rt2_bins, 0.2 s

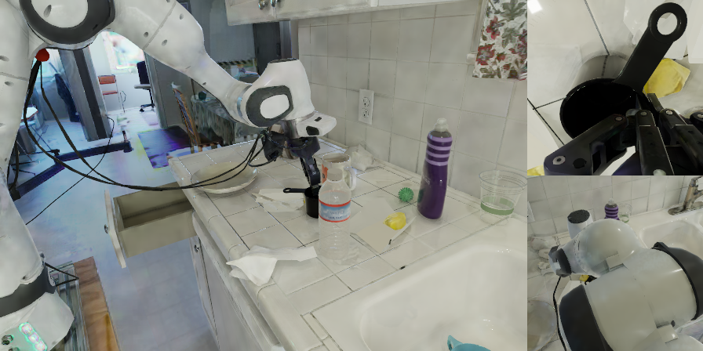R 682 -73 51, 18 -9 -98, 46 89 0, 5. Camera 165 -685 460, 46 79 -41, 84 -54 -8

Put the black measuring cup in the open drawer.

0 128 128 137 128 128 128 255
